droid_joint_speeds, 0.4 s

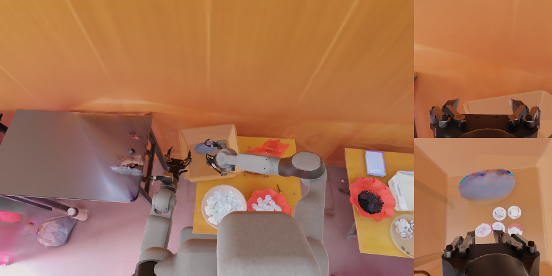R joints 18 72 -85 81 142 -14 39, 525 52 101, 27 25 -93, 15 -96 -22, 32. L joints 76 -75 -26 -116 -17 24 -1, 537 201 265, 95 -16 -27, -15 -99 3, 88. Camera 38 57 1403, 44 1 -90, 2 -100 -1

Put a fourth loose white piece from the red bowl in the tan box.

[-0.41, 0.22, 0.14, -0.55, -0.34, 0.00, -0.20, 0.73, 0.00, 0.00, 0.00, 0.00, 0.00, 0.00, 0.00, 0.00]
